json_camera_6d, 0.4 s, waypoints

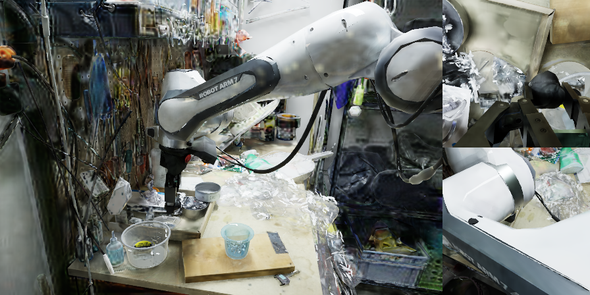R -130 150 788, -12 94 31, 4 32 -95, 37. Camera 506, 2 -95 -32
{"arm": {"position": [-0.130, 0.150, 0.788], "rotation": [0.992, 0.102, 0.072, 0.036, 0.318, -0.947], "gripper": 0.037}}

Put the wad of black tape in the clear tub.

{"arm": {"position": [-0.173, 0.179, 0.738], "rotation": [0.956, 0.108, 0.272, 0.226, 0.316, -0.921], "gripper": 0.000}}
